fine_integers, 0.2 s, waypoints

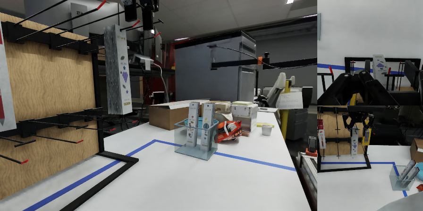R 400 137 390, -2 -1 -100, -10 99 -1, 53. Camera 191 398 267, 54 -83 -13, -84 -54 -2
39972,13658,38972,1592,-31150,136,5290

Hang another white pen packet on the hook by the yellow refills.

34357,12497,38610,-145,-31309,-25,5306
